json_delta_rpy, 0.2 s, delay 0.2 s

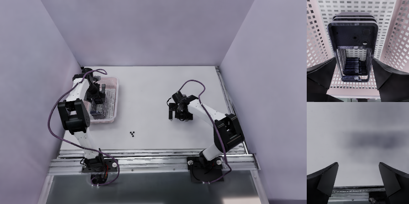R 259 -175 65, 26 -1 -96, -7 -100 -1, 91. L 395 359 96, 24 2 -97, 5 -100 0, 80. Camera -158 5 961, 52 -2 -85, -3 -100 1

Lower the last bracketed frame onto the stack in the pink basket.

{"left": {"position": {"x": 0.2, "y": -0.1, "z": 0.4}, "grip": 0.72}}
